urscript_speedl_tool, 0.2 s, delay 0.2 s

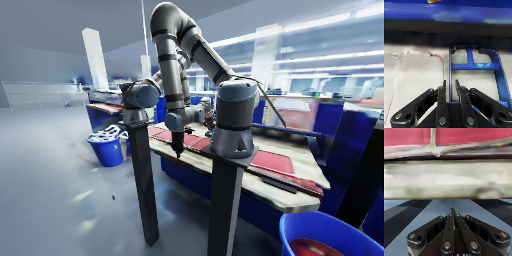R -82 409 717, 0 100 0, 80 0 -61, 1. L 174 386 1169, 22 91 35, 84 0 -54, 28. Camera 488, 0 30 95, 100 0 0

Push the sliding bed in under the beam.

speedl(in_tool([0.008, 0.002, 0.082, 0.00, 0.00, 0.00]), a=5) # right
rq_move(252) # right
speedl(in_tool([0.090, -0.195, -0.107, -0.05, 0.22, 0.08]), a=5) # left
rq_move(194) # left
